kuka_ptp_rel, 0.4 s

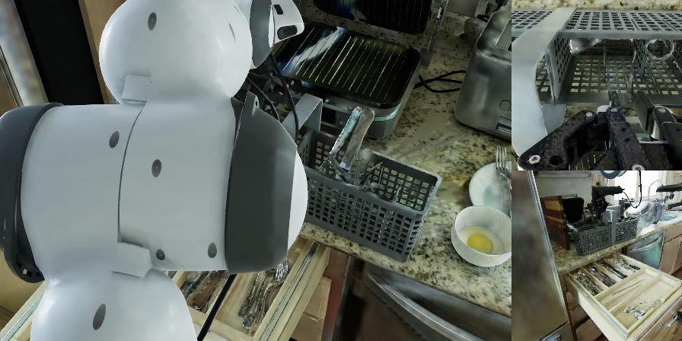R joints 9 15 -1 -105 -9 133 28, 677 75 192, 21 -9 -97, 26 96 -3, 22. Camera -69 -119 871, 65 18 -74, 26 -97 0

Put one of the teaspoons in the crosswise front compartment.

PTP_REL {A1 0.17, A2 -0.11, A3 -0.07, A4 -0.07, A5 -0.42, A6 -0.01, A7 0.03}
GRIP(22.6)
